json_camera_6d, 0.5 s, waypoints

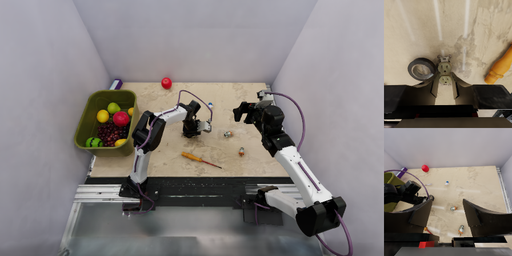R 240 -85 821, -24 -67 70, 96 -6 27, 86. L -11 39 1063, 30 52 80, -8 85 -52, 29. Camera 953, 1 -52 -86
{"right": {"position": [0.240, -0.085, 0.821], "rotation": [0.144, -0.740, -0.657, 0.960, -0.057, 0.274], "gripper": 0.086}, "left": {"position": [-0.011, 0.039, 1.063], "rotation": [0.950, -0.097, -0.298, -0.077, 0.850, -0.522], "gripper": 0.029}}

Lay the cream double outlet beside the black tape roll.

{"right": {"position": [0.253, -0.138, 0.825], "rotation": [0.075, -0.782, -0.619, 0.925, -0.178, 0.337], "gripper": 0.086}, "left": {"position": [-0.006, 0.026, 1.049], "rotation": [0.939, -0.100, -0.328, -0.077, 0.871, -0.484], "gripper": 0.044}}
